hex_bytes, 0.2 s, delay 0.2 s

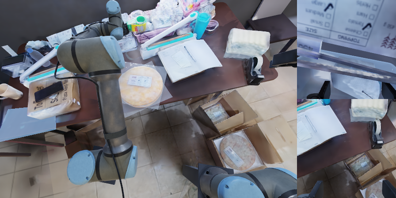R 369 334 234, 8 88 47, 99 0 -17, 87. L -279 732 876, -14 93 34, -88 4 -48, 77. Camera 760, -8 91 40, 100 8 0

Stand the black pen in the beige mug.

8008008008008008000007407F16147E57F18BE947
